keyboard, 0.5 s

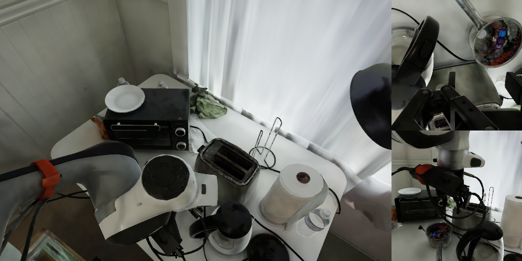R -35 632 247, 4 96 28, -70 -18 69, 65. Camera 913, 0 79 62, 100 0 0

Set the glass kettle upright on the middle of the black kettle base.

> d40 f4 s20 k4 e18 l3 x2
